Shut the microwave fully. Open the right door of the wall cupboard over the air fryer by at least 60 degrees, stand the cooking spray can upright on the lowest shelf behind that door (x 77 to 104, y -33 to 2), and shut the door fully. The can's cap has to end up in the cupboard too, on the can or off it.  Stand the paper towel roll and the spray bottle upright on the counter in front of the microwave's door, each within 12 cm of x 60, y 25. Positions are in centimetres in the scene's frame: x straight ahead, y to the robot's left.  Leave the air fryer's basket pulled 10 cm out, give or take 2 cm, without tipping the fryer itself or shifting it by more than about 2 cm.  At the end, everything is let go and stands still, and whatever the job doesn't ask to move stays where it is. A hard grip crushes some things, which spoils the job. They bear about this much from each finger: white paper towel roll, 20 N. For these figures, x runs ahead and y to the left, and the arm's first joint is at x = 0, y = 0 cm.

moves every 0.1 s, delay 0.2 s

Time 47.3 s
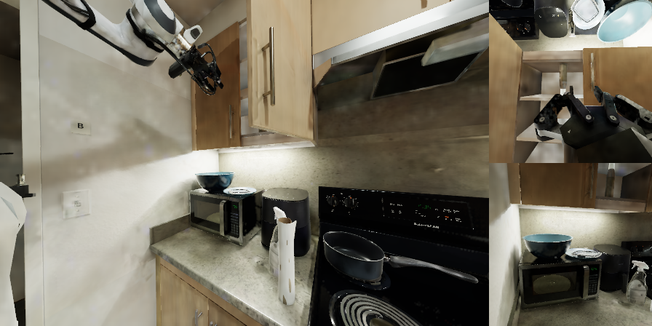C500 R466416407552545573418500558051e405440257

R501499455496496503493
R500502453495495503493
R501503449495494503494
R501504458496495503500
R501505457497495503492
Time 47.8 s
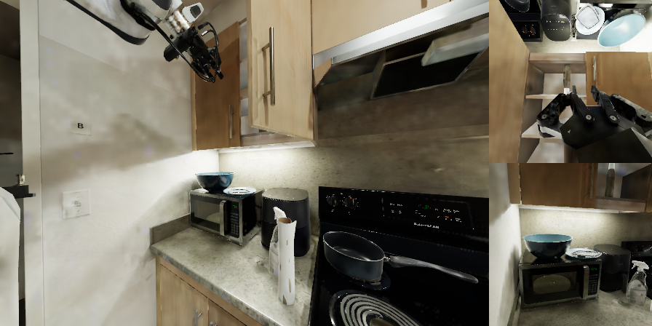C500 R469412394548549573416501554041e405442249

R502505455496494503492
R503505451495493504495
R502505460496494504500
R502504459497494504493
R502504458496494504492
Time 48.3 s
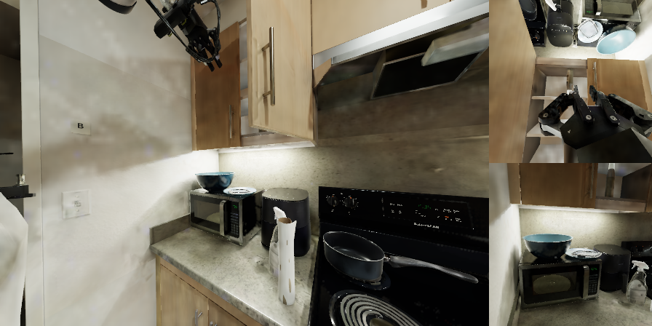C500 R470410378543553573413501550034e406445240

R504503453496494504493
R503502462497494503500
R505500461497494503490
R508500460496493504490
R511499456495492505494
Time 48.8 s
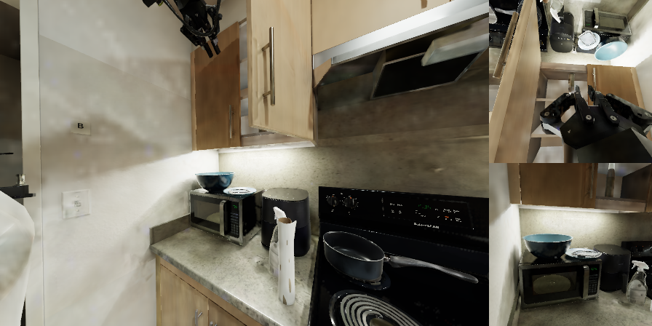C500 R472409363538557573411501545024e407449232

R509499466496493504500
R513498466497493504495
R516498466497493503494
R520498461496492503495
R517498469497493503500
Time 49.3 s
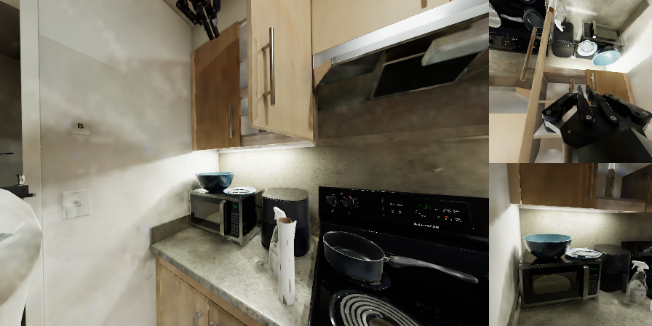C500 R475408349531561572408501539013e409452228

R520498470498493503492
R524498471497492503492
R530498468496491504495
R525498476497492504500
R533497485498493503500
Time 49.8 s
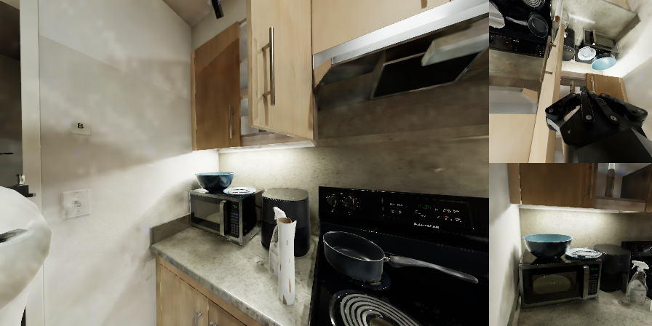C500 R482406336526564572405502532003e414452225

R540498493498493503500
R548499497497493503490
R539500500497495503497
R539500512498495502497
R538500521498496502500
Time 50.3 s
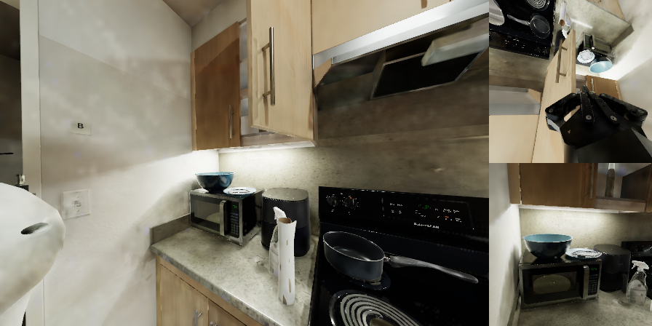C500 R493405328519566573403501524001e421451226

R543500528498496502500
R533501538499497502500
R521501547
R509500552
R506499541
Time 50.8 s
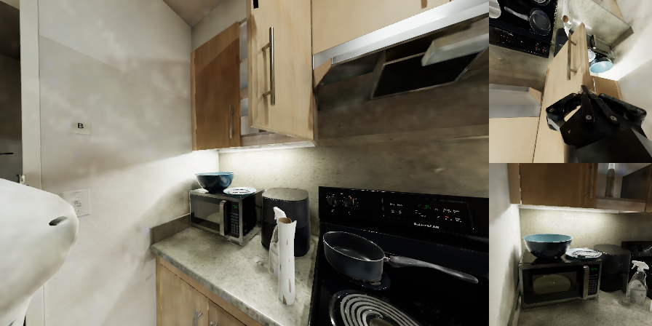C500 R504405335514567573402500518000e429446233

R497499540502501501500
R489499540503502501500
R482500543504503501500
R484503535504503502500
R484506537503503503500
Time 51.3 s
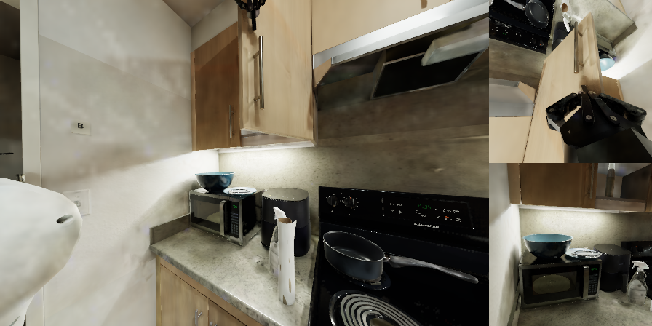C500 R503404349514566574401502517000e431443239

R484507538503503503500
R483507542504503503500
R487507535503503503500
R487508538503503503500
R488507541504503503500
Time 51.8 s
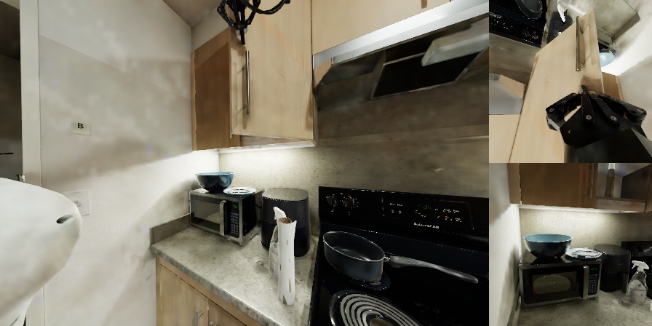C500 R495404362515563576401502517000e430442241

R487507546504503503500
R490507538503503503500
R491507540503503503500
R492506543504503502500
R491505547504503502500
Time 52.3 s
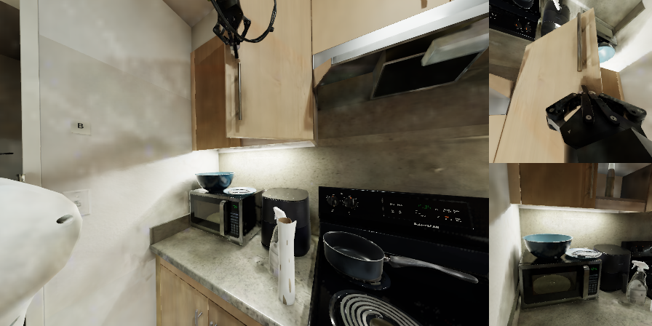C500 R490404376515561578402502517000e429440246

R493505539503503503500
R495506542503503503500
R496504545504503503500
R496502550504502502500
R497502541503502502500
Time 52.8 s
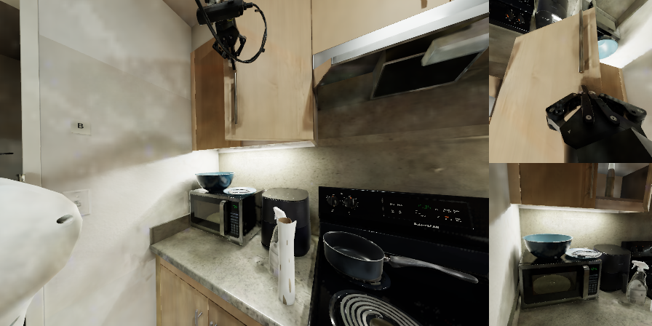C500 R487406389516558580402502518000e429438252

R499501544503502502500
R501499547504503503500
R502498552504503503500
R502498543504502502500
R504498546504502502500
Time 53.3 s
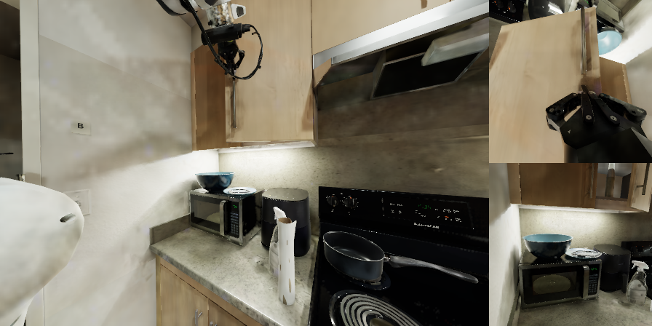C500 R486407404517555582402502519000e430437261

R507498548504502502500
R509498551504502502500
R508498543503502501500
R511498545503502500500
R513497547504502500500
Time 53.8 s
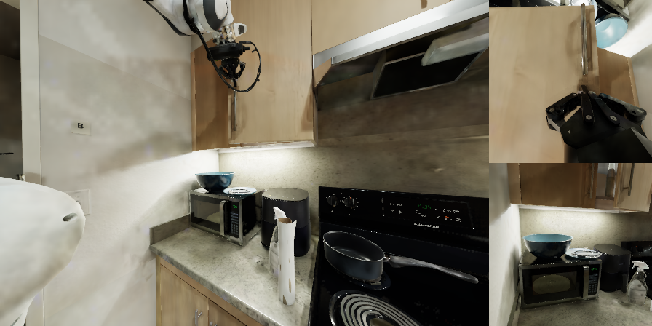C500 R487407419517552583402500519000e431436272

R516496551504502500500
R514496542503502499500
R515496543503501498500
R514496540503501498500
R512495534503501498500
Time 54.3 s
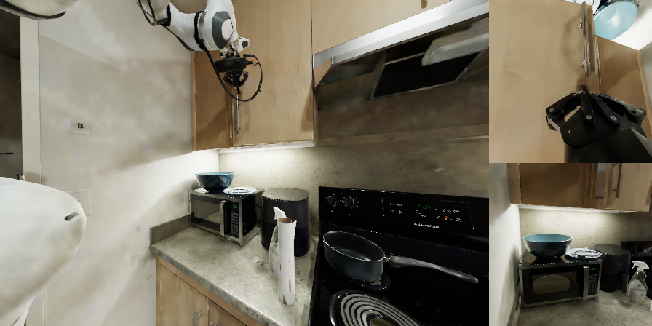C500 R491408433517550585402498521000e433437286

R513496531502502498500
R512496527502502498500
R513496524502501498500
R511496519
R510497516
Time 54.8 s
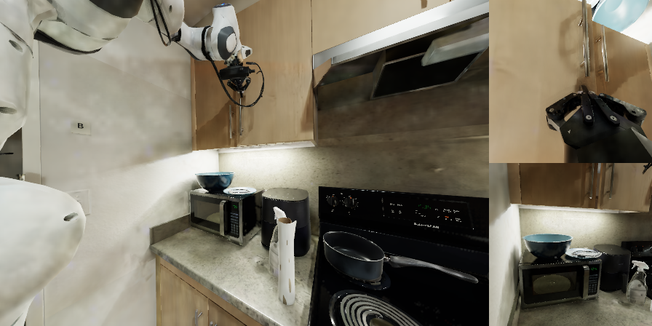C500 R494408443517548586402498521000e435439297

R508497514
R507498512
R506499510
R506500509500501499500
R505500508
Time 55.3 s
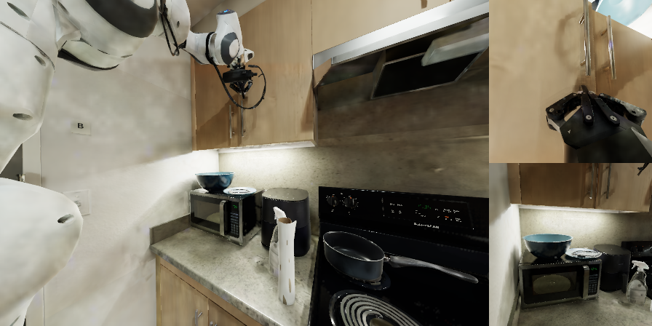C500 R497407448518546587402499521000e436442303

R505500508
R505500508
R504500506
R503501504
R502501503
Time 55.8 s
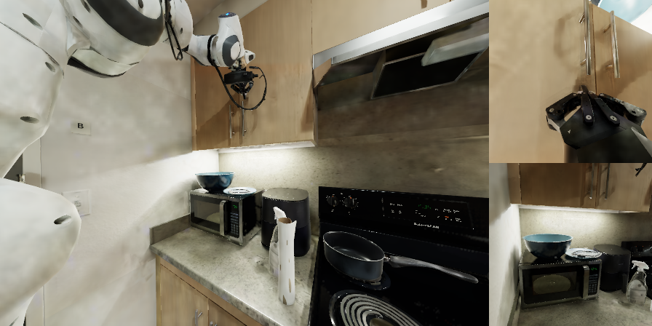C500 R498407450518546587402499521000e437443306

R502501503
R502501503
R502501503
R502501503
R502501503
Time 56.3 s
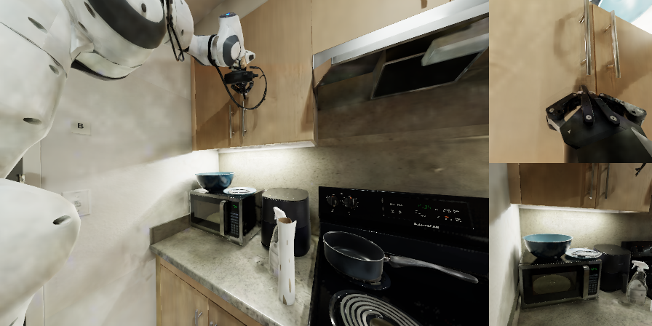C500 R498407450518546587402499521000e438444307

R502501503
R502501503
R502501503
R502501503
R502501503
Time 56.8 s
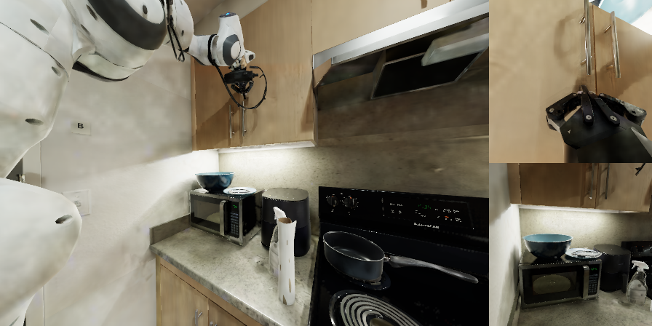C500 R498407450518547586402500521000e437444307

R496501489
R489500476
R483500462
R482501463
R481509454498499503500
R482518449496498503500
R483525445495498503500
R482522456496497502500
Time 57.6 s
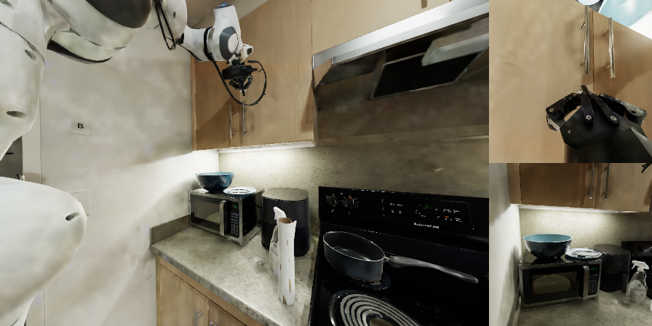C500 R497405442520546586402502522000e435440299

R482529459496496502500
R483535461495496501500
R486542460494495500500
R490546462492494499515
R493549465491493499515
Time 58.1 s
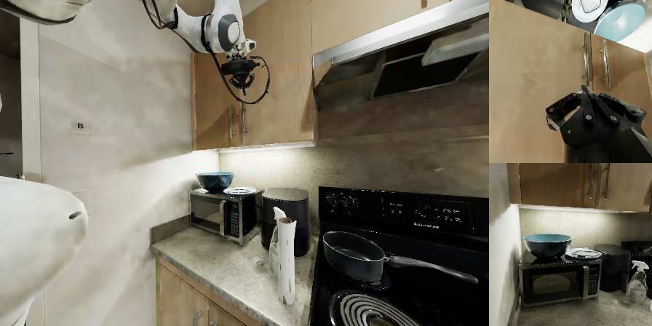C500 R498412430518552584402500521000e434437285

R497551467489493499512
R494539474491494499500
R495538476491494499509
R496540477492494499509
R499546475491493499507
